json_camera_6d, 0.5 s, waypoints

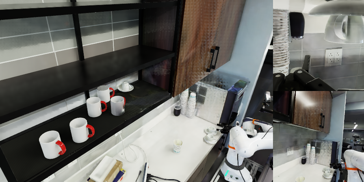R 838 376 1879, -89 -9 44, -43 45 -78, 83. Camera 1307, 0 -88 -48
{"arm": {"position": [0.838, 0.376, 1.879], "rotation": [0.126, 0.888, 0.442, -0.429, 0.450, -0.783], "gripper": 0.083}}

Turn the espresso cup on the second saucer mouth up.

{"arm": {"position": [0.841, 0.369, 1.858], "rotation": [0.090, 0.894, 0.439, -0.413, 0.435, -0.800], "gripper": 0.082}}
